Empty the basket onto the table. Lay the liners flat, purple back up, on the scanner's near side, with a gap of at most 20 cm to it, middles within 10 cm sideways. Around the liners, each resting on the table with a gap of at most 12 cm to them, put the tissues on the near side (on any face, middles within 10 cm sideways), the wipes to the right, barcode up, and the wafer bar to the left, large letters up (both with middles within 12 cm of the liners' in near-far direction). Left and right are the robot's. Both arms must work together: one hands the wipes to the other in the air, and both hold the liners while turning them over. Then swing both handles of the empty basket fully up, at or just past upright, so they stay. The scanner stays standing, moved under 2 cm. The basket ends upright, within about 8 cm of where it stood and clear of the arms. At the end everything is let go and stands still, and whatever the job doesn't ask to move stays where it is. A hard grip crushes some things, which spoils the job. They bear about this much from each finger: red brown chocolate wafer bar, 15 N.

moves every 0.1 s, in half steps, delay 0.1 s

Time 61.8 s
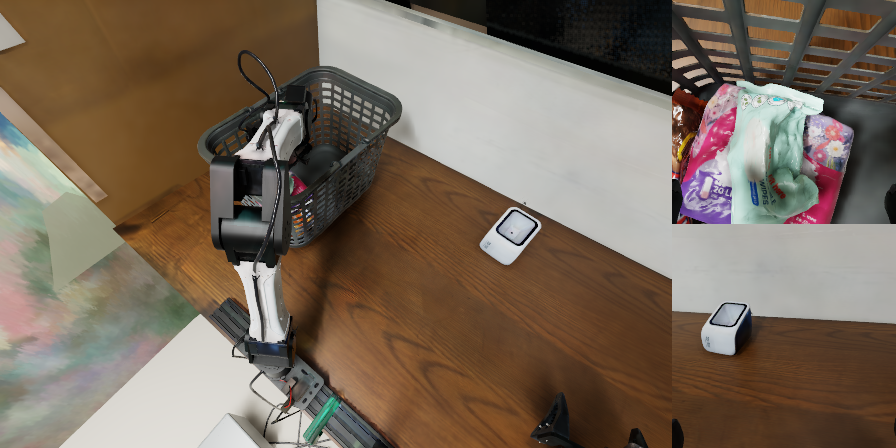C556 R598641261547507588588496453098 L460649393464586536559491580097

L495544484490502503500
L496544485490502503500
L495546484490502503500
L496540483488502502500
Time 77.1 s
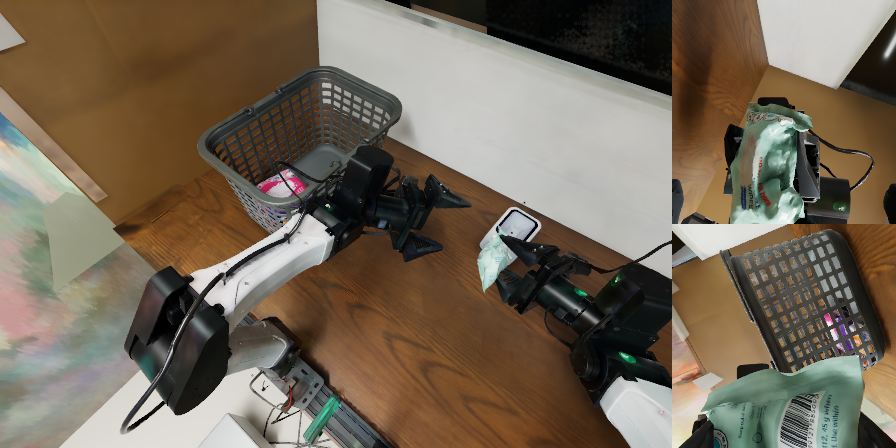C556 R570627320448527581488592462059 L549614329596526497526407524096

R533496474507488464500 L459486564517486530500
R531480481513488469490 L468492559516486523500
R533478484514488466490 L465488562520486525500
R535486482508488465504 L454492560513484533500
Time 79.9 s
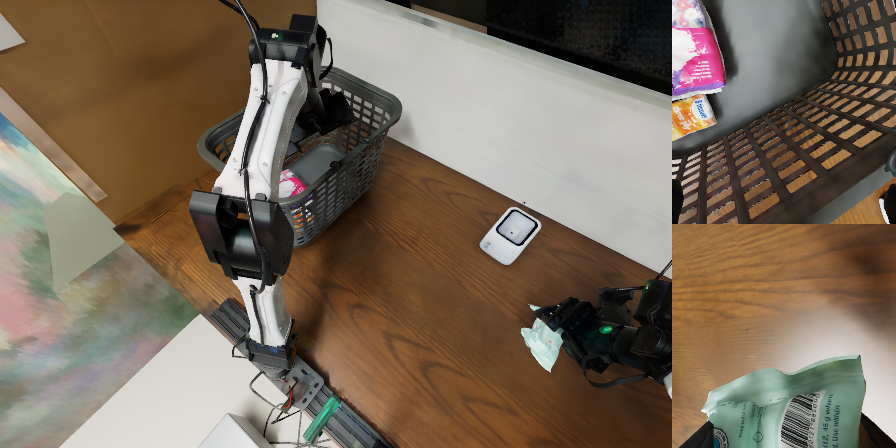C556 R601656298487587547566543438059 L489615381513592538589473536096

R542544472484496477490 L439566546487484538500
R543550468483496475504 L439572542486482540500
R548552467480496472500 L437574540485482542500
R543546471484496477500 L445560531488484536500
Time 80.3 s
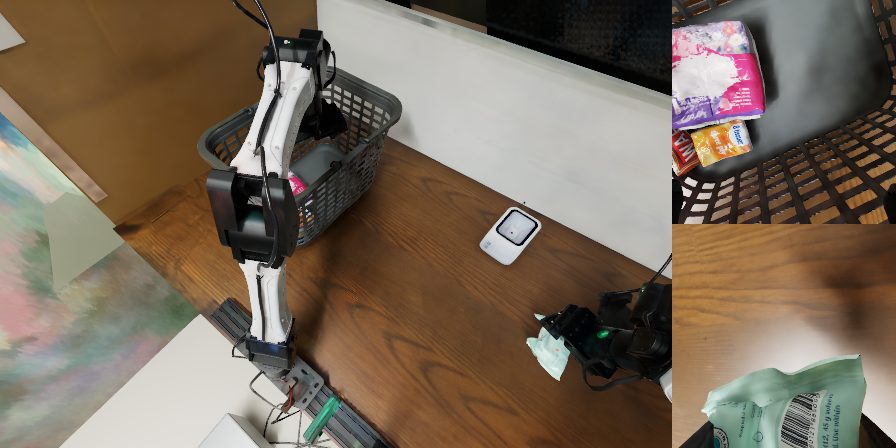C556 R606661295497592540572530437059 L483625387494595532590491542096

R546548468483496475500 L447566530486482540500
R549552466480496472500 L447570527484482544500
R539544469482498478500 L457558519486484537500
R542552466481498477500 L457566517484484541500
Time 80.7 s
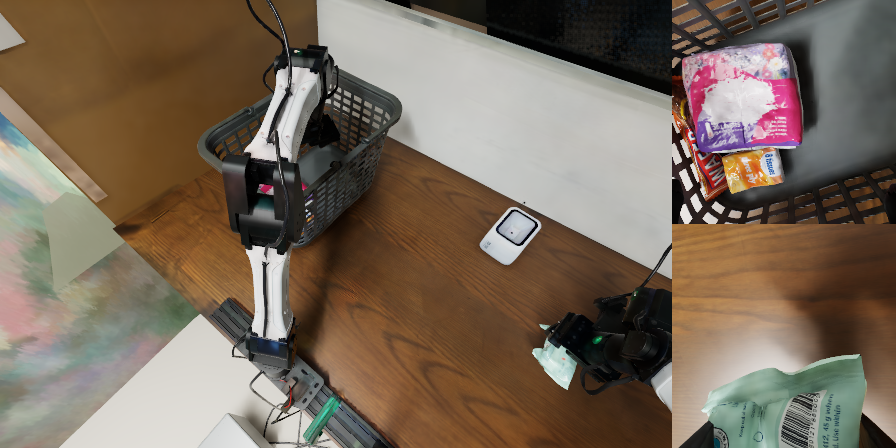C556 R611667292508594533576516437059 L476635391477594524588510547096

R547558465480496472500 L458570515483484547500
R539570466481496477500 L458584515483484552500
R529572466483498485500 L459588513481486553500
R520556474488498492500 L463568504485488545500
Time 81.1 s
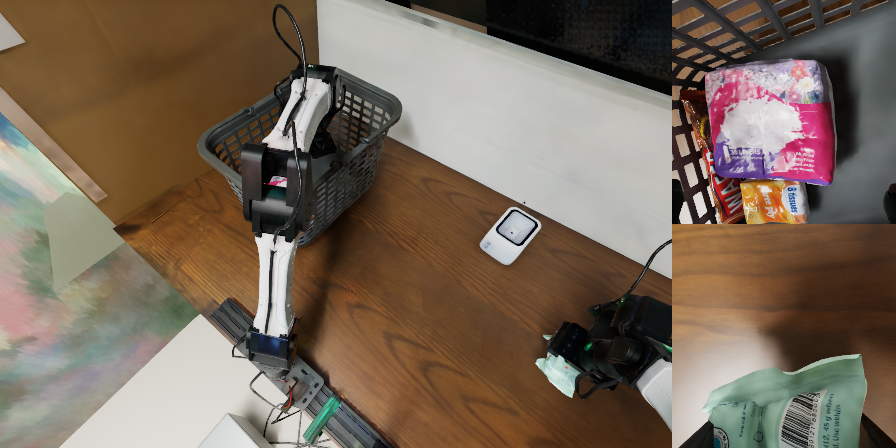C556 R616674290517594529578505438059 L473644394461590517583527549096

R515542480492500496500 L470558501490490536500
R510532484 L476550499493492529500
R509530485 L479554496492492525500
R509530485 L482560494490494523500
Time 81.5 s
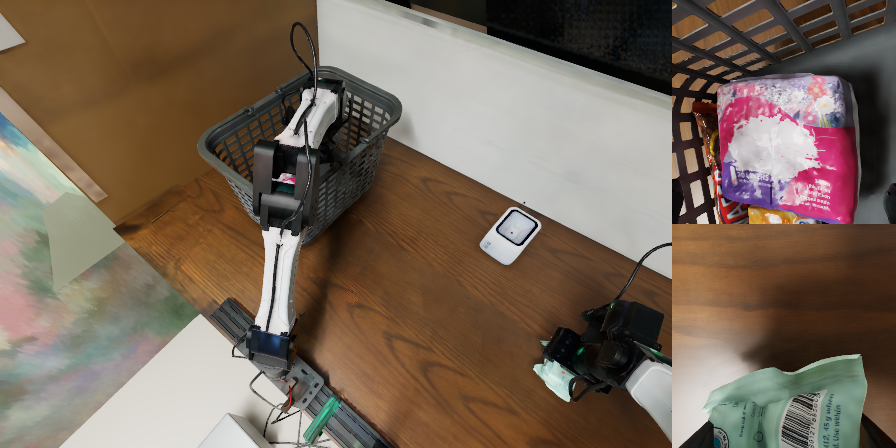C556 R617679289520594527579501439059 L470650396448584514577539551096

R507528487 L484558490489494522500
R507524487 L486552488489496519500
R506522485 L487548490491496518500
R507522487 L488548489491496518500
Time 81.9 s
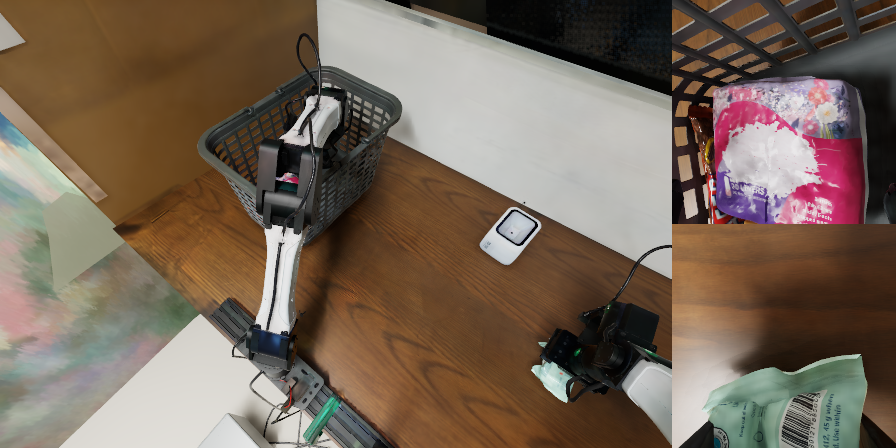C556 R617681289520594526579501439059 L469654396444582513575543551096

R506524485 L488548489488496517500
R507524487 L488548489488496517500
R506522485 L488540489490496516500
R507518487 L490532488493496513500
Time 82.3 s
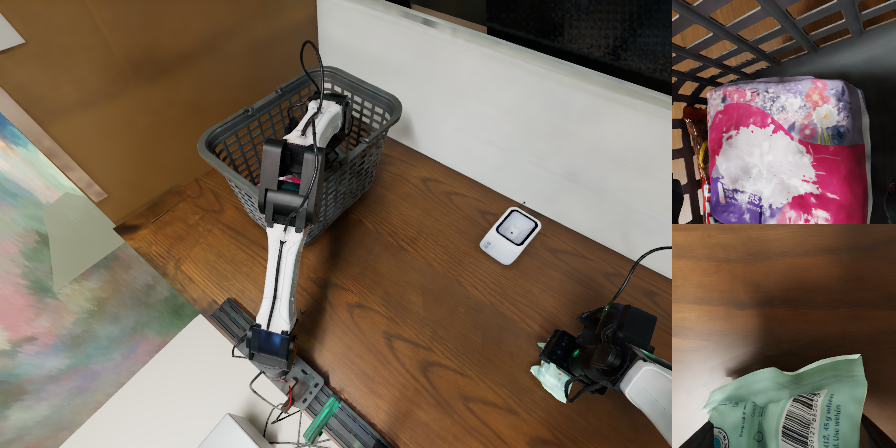C556 R617682289520594526579501439059 L469658397442581511573546550096

R507516487 L491528489494496512500
R507516487 L490528488493498511500
R507516487 L490526488492498512500
R506514488 L492526486492498512500
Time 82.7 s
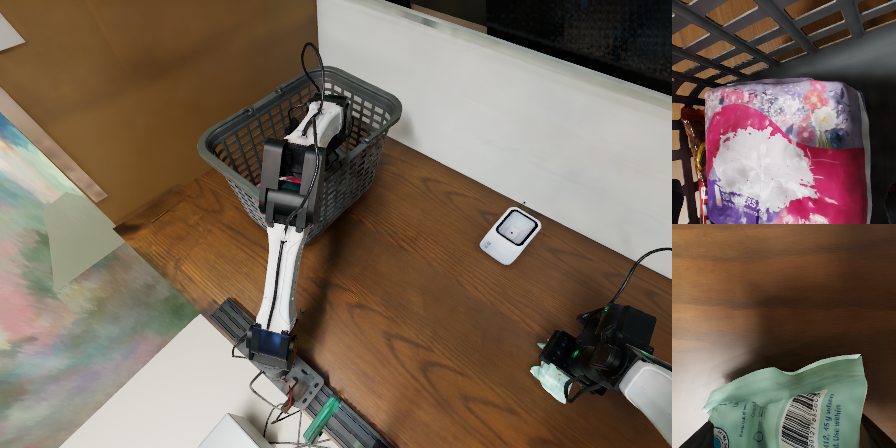C556 R617683288520595526579500438059 L468659396441580511572547551096

R504508492 L493520488493498511500
L495516491495498507500
R502500499500500500490 L496508495
R500500500500500500504 L496502498
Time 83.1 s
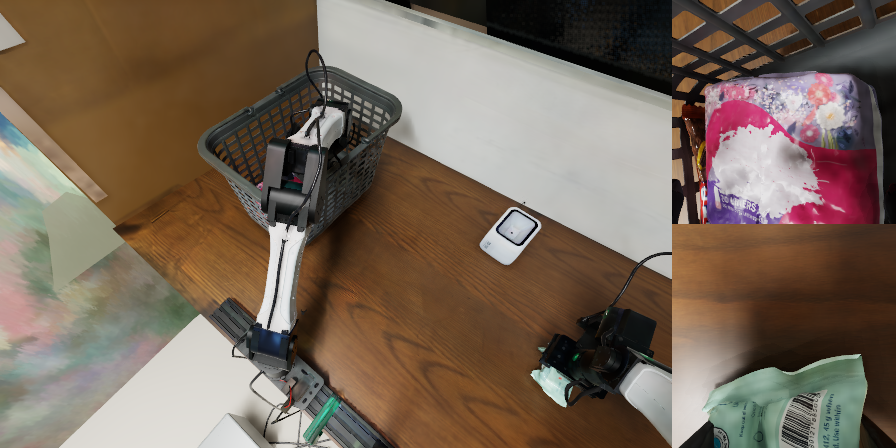C556 R618684287520595525579500438059 L468661396438578509570550550096

L499502498
hold
hold
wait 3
R500500500500500500539 L499528498
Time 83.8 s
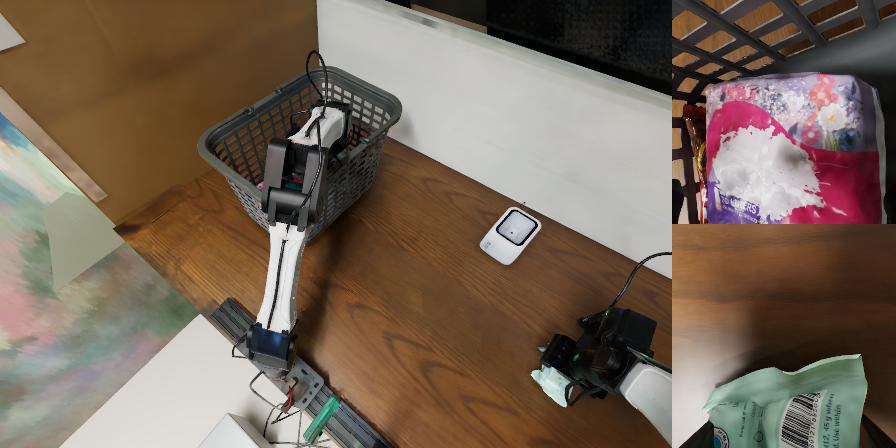C556 R618684287520595525579500438059 L468661396437577509570551551096

R500500500500500500539 L497554497
R500500500500500500519 L496568495
L492568493
R496470495 L486550488
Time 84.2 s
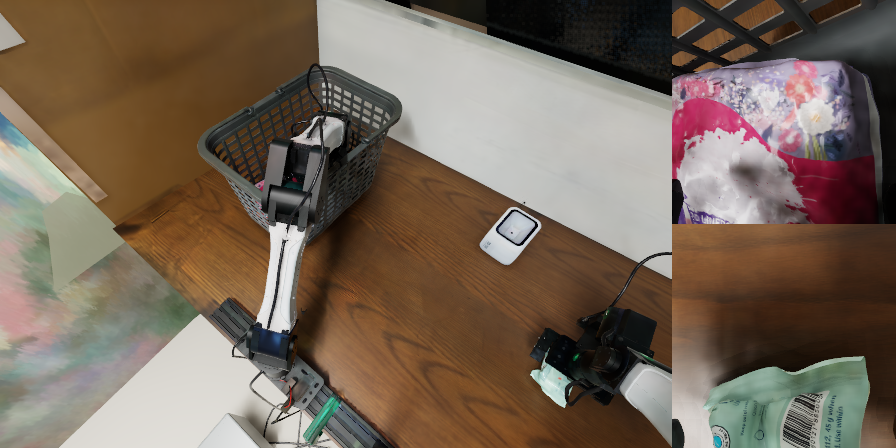C556 R618684287520595525579500438097 L467669395437577508570551550096

R494440492 L483526488
R495412494 L482506491
R501382507518498488500 L484504493
R503368513528496480500 L487502493
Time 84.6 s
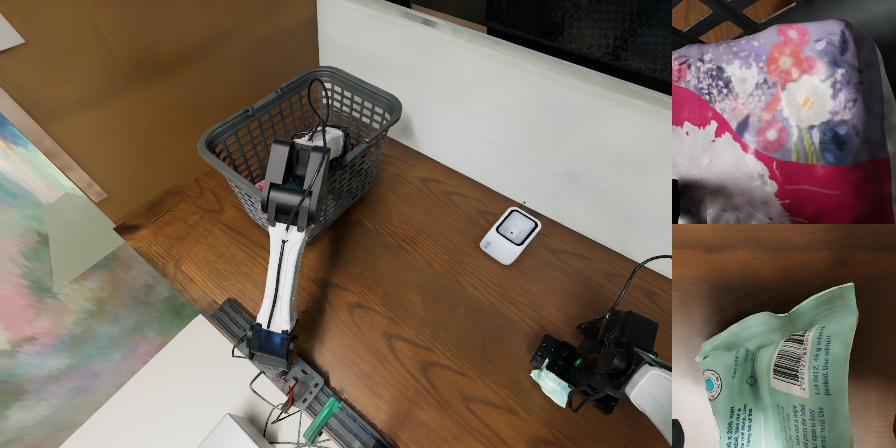C556 R615679282517596521579499438097 L466674393436577510569551551096

R496376501528494480500 L488502494
R483394485526492482500 L488502494495500497500
R473414473525492483500 L488502494495500497500
R473426473523492484500 L488502497
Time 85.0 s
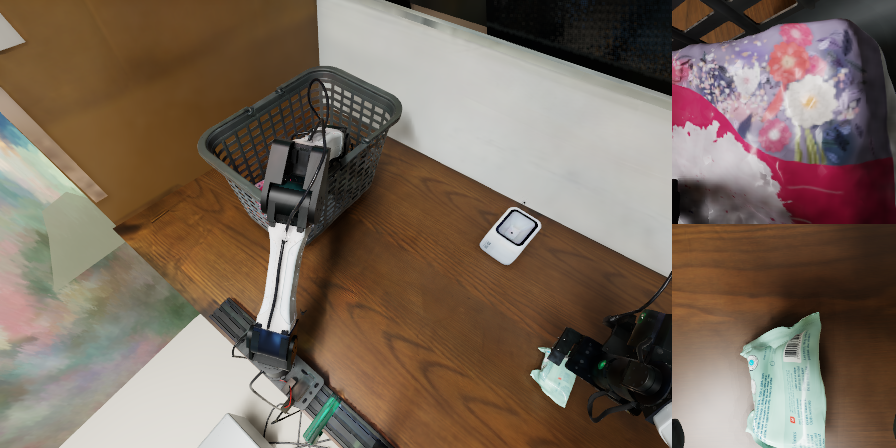C556 R614661281527590535580500440097 L466674393436576509569552550096

R482446487517492489500 L489502496
R484454493514492489500 L492504496
R482460491512492490500 L492504496
R482456491515492490500 L492504496
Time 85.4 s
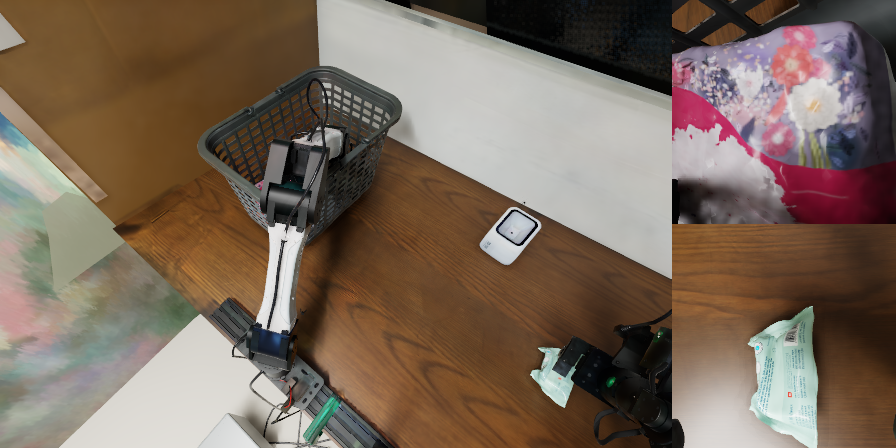C556 R612655278531586542581500442097 L466674393436576509569552550096

R486456496515494490500 L492504496
R485464497512494493500 L492504496
R485470497511494494500 L492504496
R485470497511494494500 L492504496
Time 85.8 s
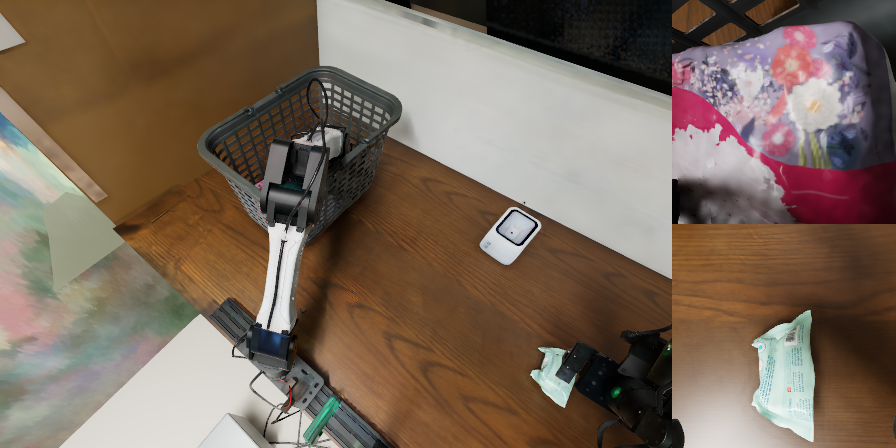C556 R611650277533582547582499443097 L466674393436576509569552550096

R486470498511494494500 L492504496
R486468498511494494500 L492504496
R487474500509494495500 L492504496
R488480502507494497500 L492504496
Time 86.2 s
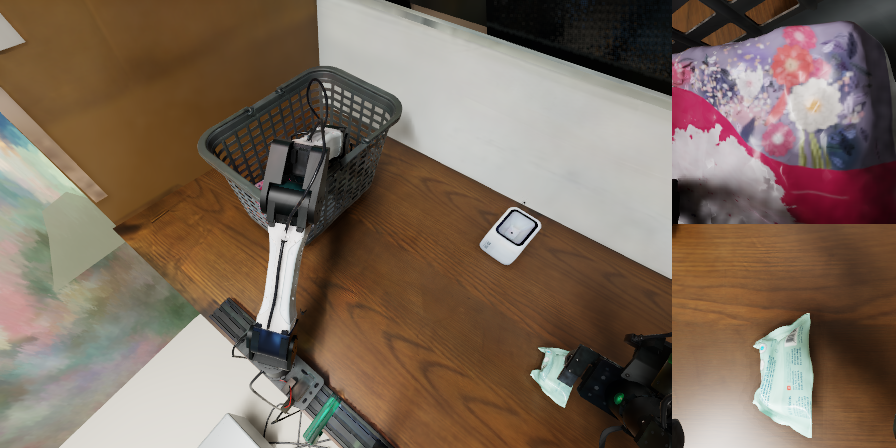C556 R611648276535579549582499443097 L466674393436576509569552550096

R490486503506494498500 L492504496
R490486503506496498500 L492504496
R490484503506496498500 L492504496
R490484503506496498500 L492504496
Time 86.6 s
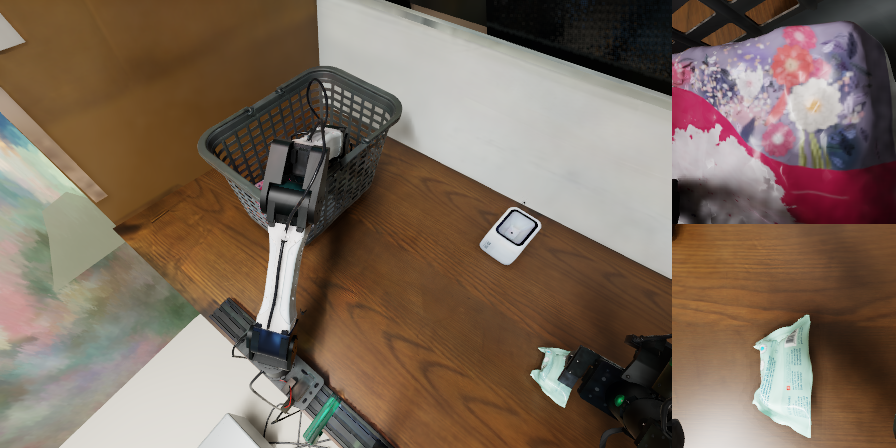C556 R611647275536579550583499444097 L466674393436576509569552550096

R493488503 L492504496
R494494502 L492502496
R494498502 L492504496
R494500502 L492504496
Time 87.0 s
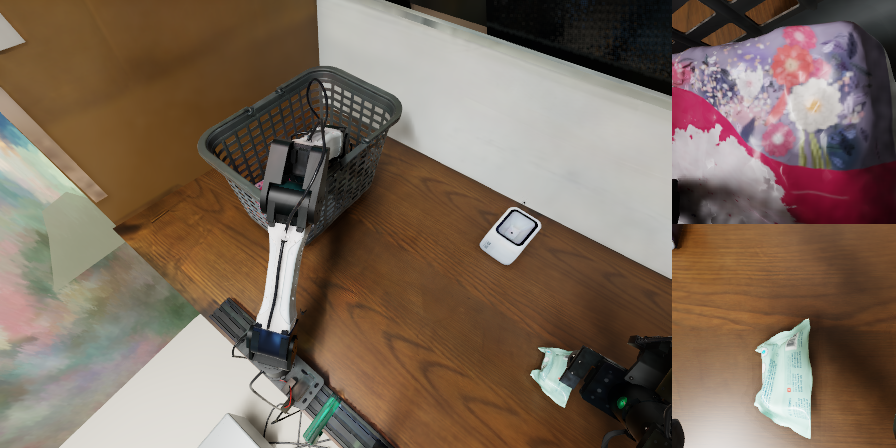C556 R610646275536578552583499444097 L466674393436576509569552550096

R497500503 L492504496
L492504496
L492504496
L492504496
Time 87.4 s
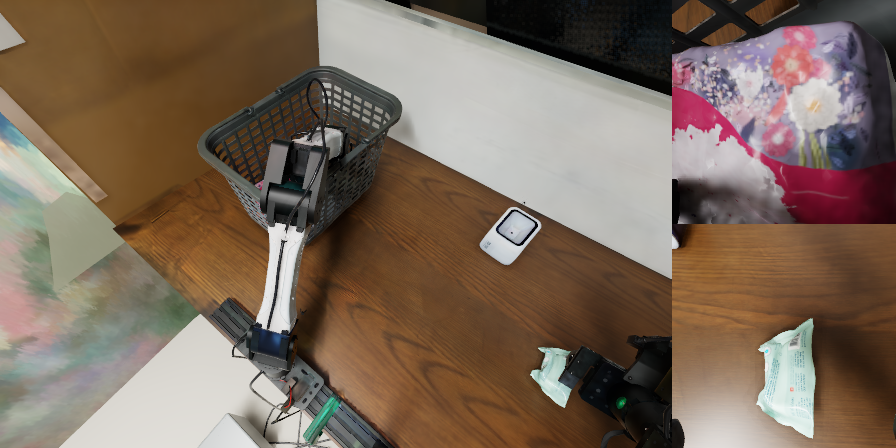C556 R610646276535578552583499445097 L466674393436576509569552550096

L492504496
L492504496497500497460
L492504496497500497460
L492502493497498497464
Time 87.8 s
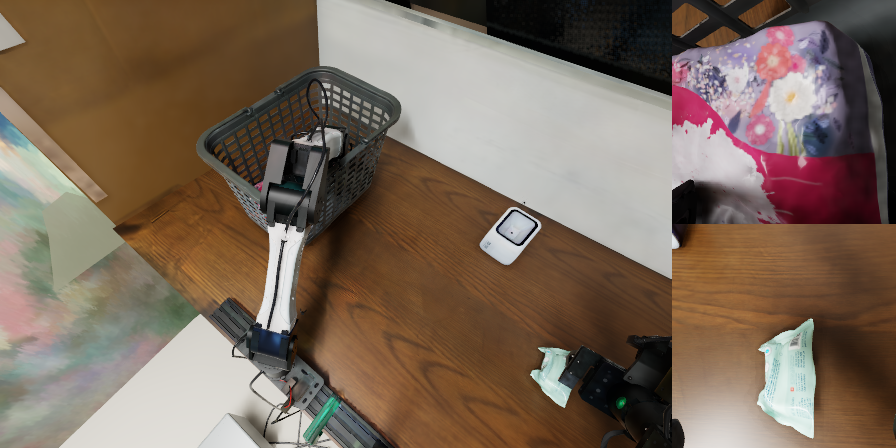C556 R610646276535578552583499445097 L465674393435575510570554548068

L495504494499494493477
L496504495501494492479
L496504495501494492479
L496504495501494492480
L496504495501494492490
L496504495501494492490
L496504495501494492490
L496504495502494493490
L496504495502494493490
L495504494501494492490
L498502494501494492490
L498504494499494493490
L498504494501494492490
L497504497502494493490
R496496501501496494500 L503474497499500486490
R493490503503490488500 L507444497495506478490
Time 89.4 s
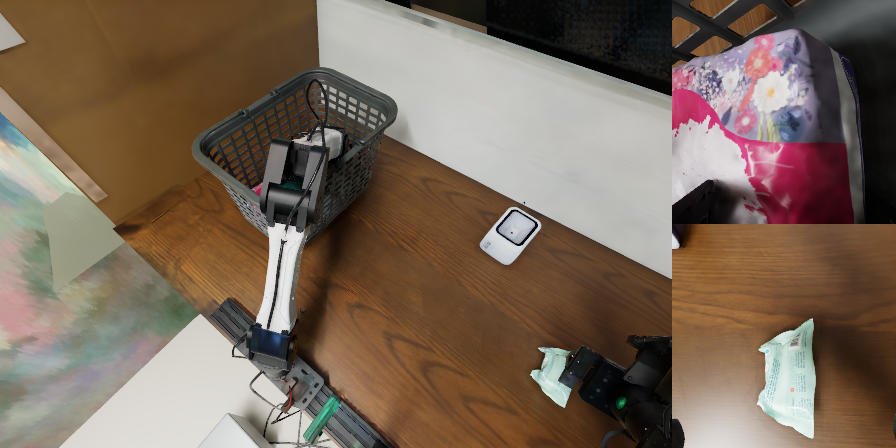C556 R610646276536577553584499445097 L465674393435575510570554547064

R491490502502488486500 L512430498494508474490
R489488496503486482500 L520414509499516467482
R489486496504484479500 L529408517503526462485
R486486496504482476500 L536402520503536459487
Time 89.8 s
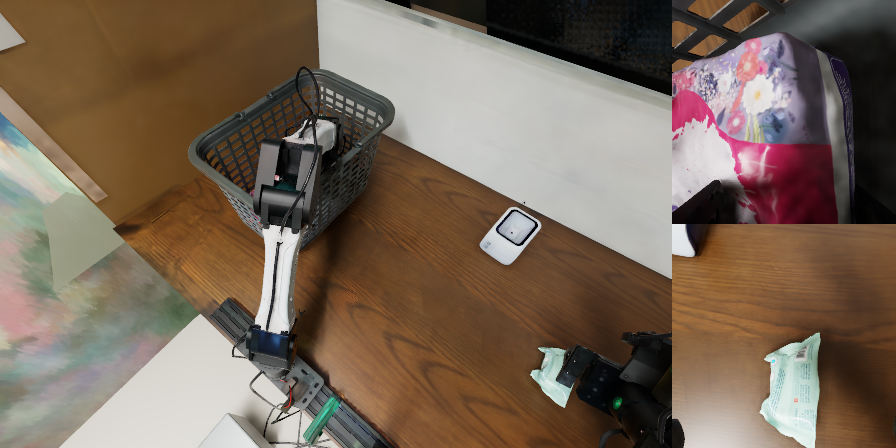C556 R608643278537572559587494452097 L466668390447585505579547540057

R486486498503482475500 L544400523506544459488
R488488497502482473500 L547398527512548460489
R489488496500484472500 L548396525514550463490
R491486495500484472500 L546390525518552465490
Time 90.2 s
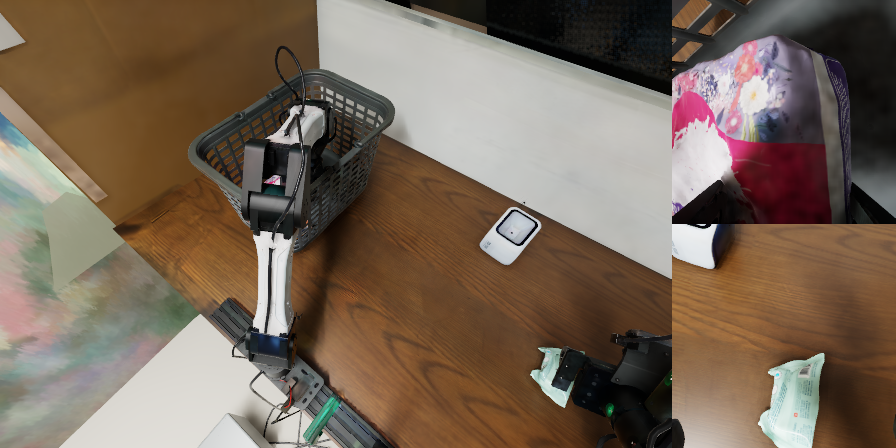C556 R605640279539565566591485461097 L470660391467594509592531523055

R491486495503484472500 L544388523521554468490
R491488495503484472500 L543384522523556471490
R488490494502482473500 L543382519527556473490
R488490497500482472500 L542378517530556476490
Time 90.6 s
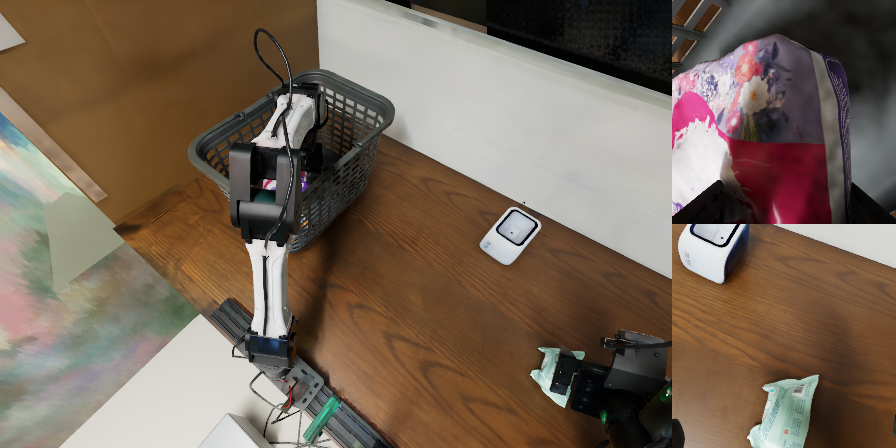C556 R604637279541556572591473469097 L474651391485597518599515501055

R486488498500482472500 L541376513531556478490
R486490498502482473500 L540372509533558481490
R488490497502482473500 L539372504536558484490
R486490498502482473500 L538368500540558486490
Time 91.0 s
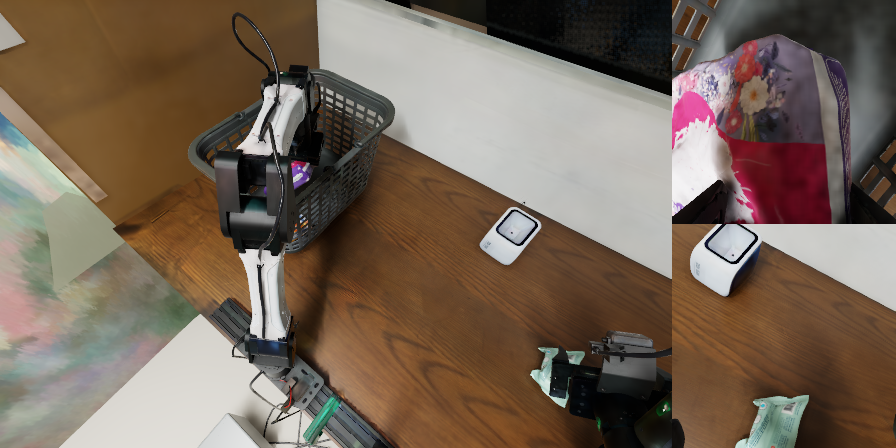C556 R602634280541548577589462476097 L477642391499597526598506481055

R483490501502480473500 L539364497541558487490
R481490502503478475500 L538364493542558492490
R480492501501478476500 L538366490545558495490
R480492501501478476500 L540368483546558497490
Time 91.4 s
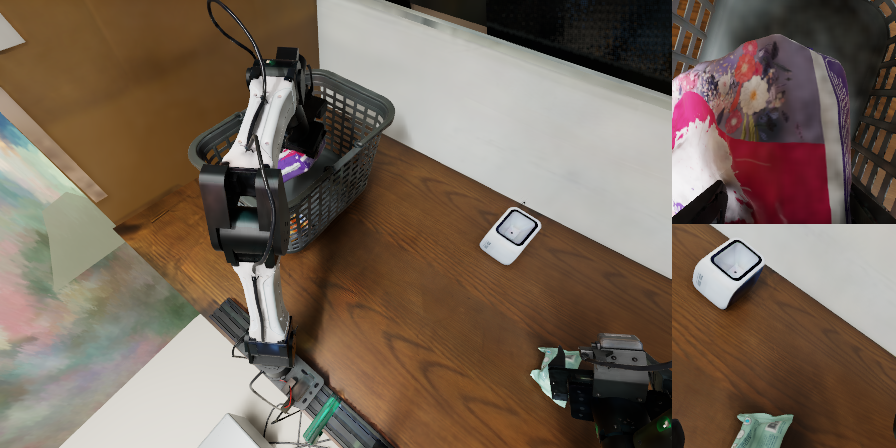C556 R600631281540540582585450483097 L481630390512593535591504458055

R481490502503478475500 L539368479546556497490
R481492502503478475500 L543372473546556499490
R480492501503478475500 L546376471547556501490
R480492501503478475500 L549380466545556502490
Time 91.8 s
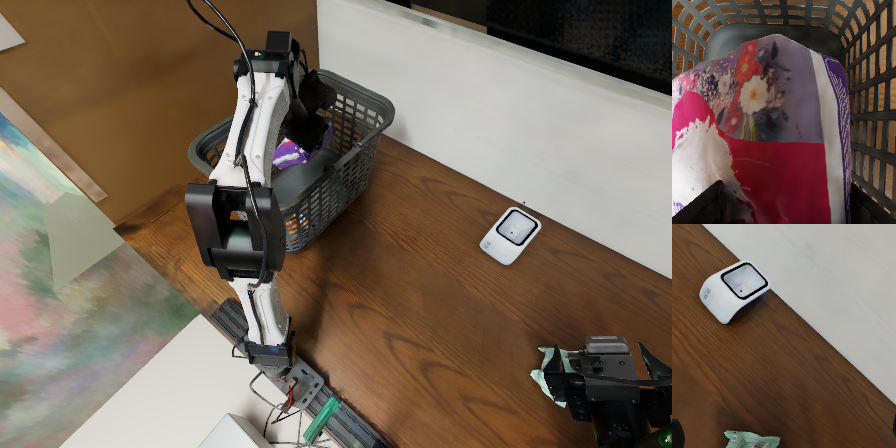C556 R597627282535532588579440490097 L485619387523587544578510438055

R483492501503480475500 L556384461545556502490
R484492500503480475500 L562392456545558502490
R486494498503480475500 L566396452545558502490
R486492498503480475500 L576406447545560502490
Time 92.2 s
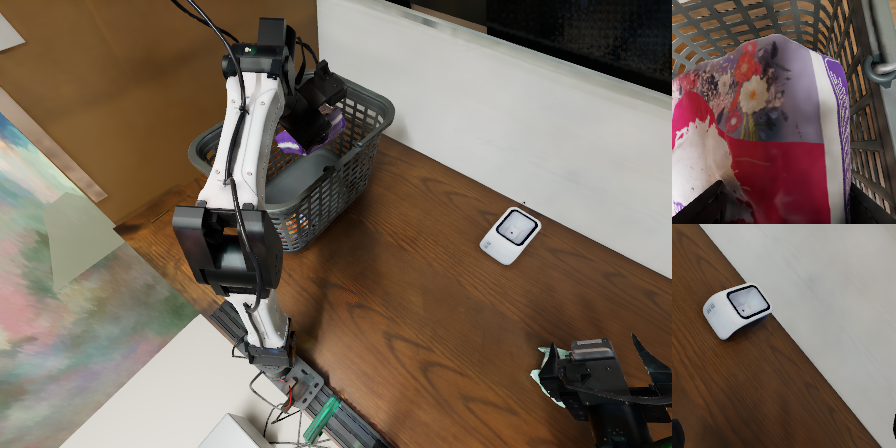C556 R594624283528523593570428497097 L490608381534580550559524423055

R484492500503480475500 L580416443542560502490
R486492501503480475500 L582430442538560500490
R486494501503480475500 L585436442536560500490
R484494500503480475500 L586442438537560498490
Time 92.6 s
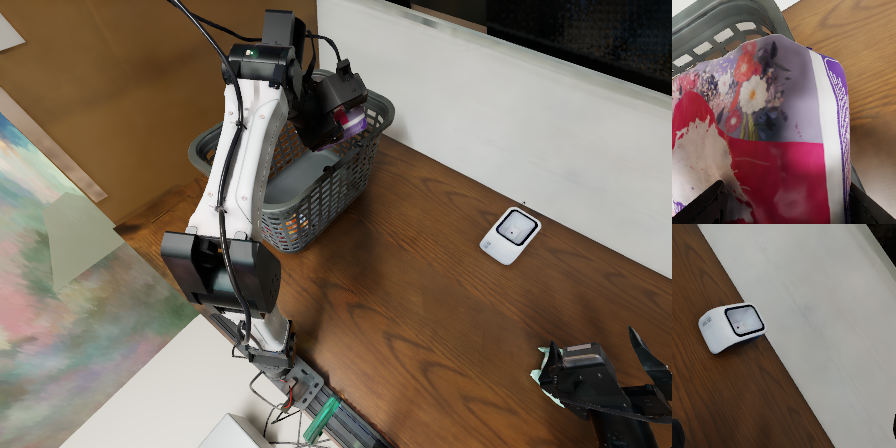C556 R592621283522517596561421501097 L499601375544574551540534415054

R484496500503480475500 L588444434536560497490
R484496500503480475500 L588448427535560495490
R484496500501480476500 L588448427536560494490
R486498501501480476500 L585454424535560492490
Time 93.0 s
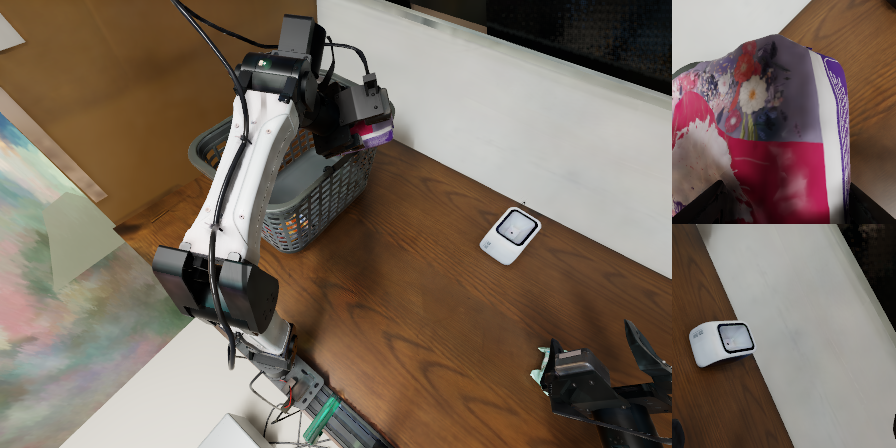C556 R589618284514511598549413503097 L510599367557569545517544412054

R486496501501480476500 L583456421534560491490
R486496501503480475500 L582460417532560489490
R484492503503480475500 L581462415531562488490
R485492504503480475500 L578464412531562488490
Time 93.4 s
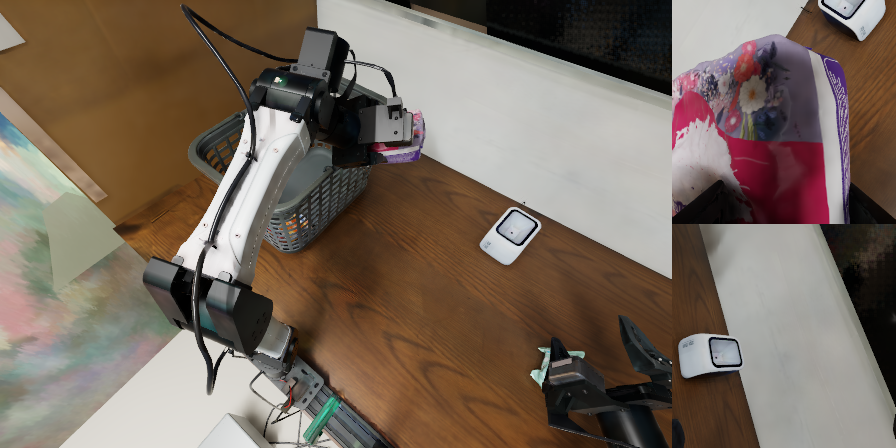C556 R586615284503505600534406504097 L523598356570563533491554416054

R487490503504480476500 L577466410530560486490
R487484503506480475500 L574468407530560486490
R487480503506478475500 L570468405529560485490
R487474503507478474500 L567472405529560485490
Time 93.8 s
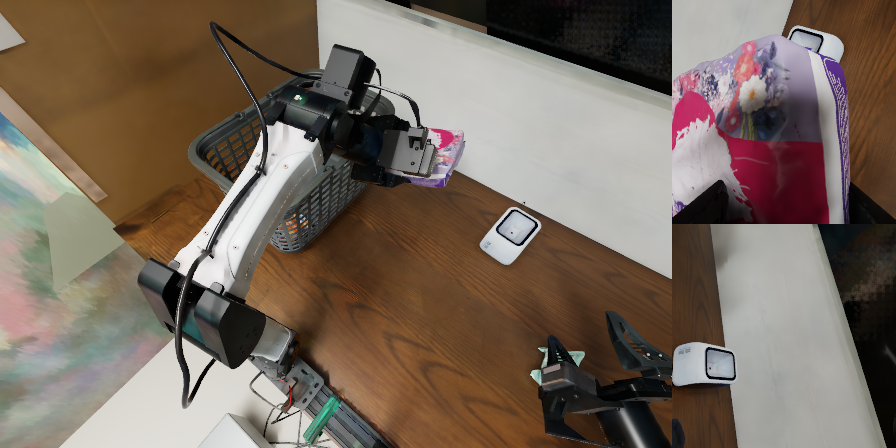C556 R584616285493505600523403507097 L534600345579559518471562427054

R487466503509478473500 L565474405529560485490
R484462503510478471500 L561478403527560483490
R484462503512480470500 L558478402529560482490
R487464503512480470500 L555480402528560480490
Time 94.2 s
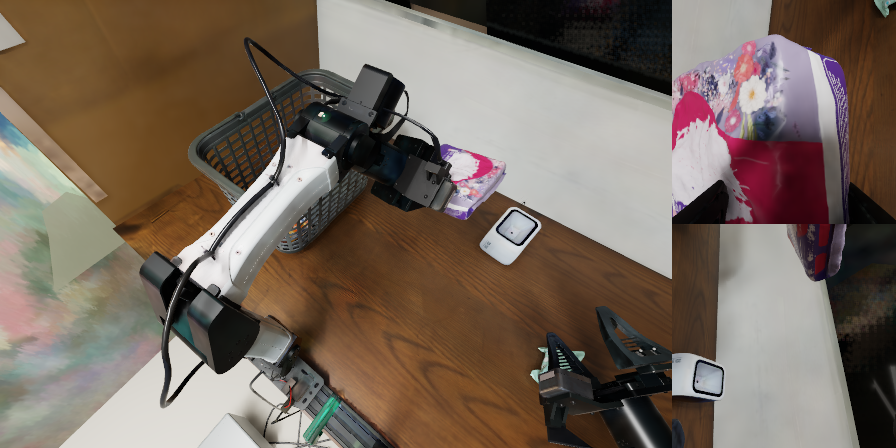C556 R581613286482503598509401505097 L544602333583556501455568443054

R488464502510480471500 L555482402528560480490
R487466513509482473500 L553486403526560482490
R483466524510482474500 L552492405527560483490
R482476538506488482500 L552500412527558483490
